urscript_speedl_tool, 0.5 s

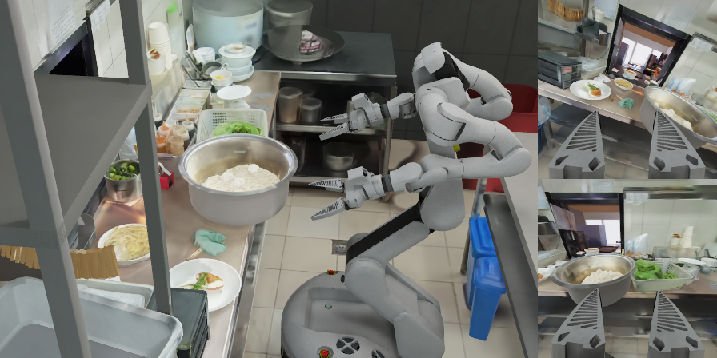R 213 1254 2324, -93 37 9, 10 2 99, 119. L 146 1252 1821, -93 36 12, 0 -33 94, 119. Base. Camera 1491, 0 54 84, 100 0 0

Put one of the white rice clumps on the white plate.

speedl(in_tool([0.000, 0.000, 0.000, 0.00, 0.00, 0.00]), a=5) # right
rq_move(2) # right
speedl(in_tool([0.000, 0.000, 0.000, 0.00, 0.00, 0.00]), a=5) # left
rq_move(2) # left
set_base([0.043, -0.026, 0.007])
